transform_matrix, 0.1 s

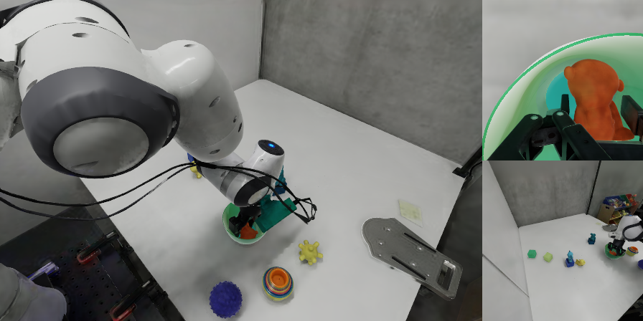R 523 -116 27, -17 8 -98, -98 9 18, 56. Camera 195 -399 750, 53 49 -69, 69 -72 2
matrix: -0.100 -0.980 -0.172 0.523 -0.993 0.088 0.077 -0.116 -0.061 0.178 -0.982 0.027; gripper: 0.056

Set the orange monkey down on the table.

matrix: -0.101 -0.980 -0.172 0.523 -0.993 0.089 0.079 -0.116 -0.062 0.179 -0.982 0.027; gripper: 0.052
